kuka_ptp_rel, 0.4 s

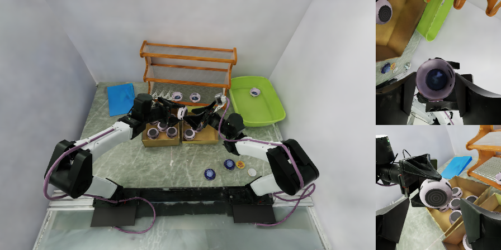R joints 28 85 32 63 -27 33, 315 -29 236, 56 81 16, 77 -44 -47, 87. L joints -28 85 52 7 25 -99, 333 17 220, 54 -75 -39, 49 -10 87, 64. Camera -129 6 854, 53 -3 -85, -2 -100 2

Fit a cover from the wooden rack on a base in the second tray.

R: PTP_REL {A1 -0.13, A2 0.37, A3 0.10, A4 0.26, A5 -0.21, A6 0.03}
R: GRIP(87.3)
L: PTP_REL {A1 -0.02, A2 0.19, A3 0.28, A4 -0.22, A5 -0.12, A6 0.17}
L: GRIP(50.0)
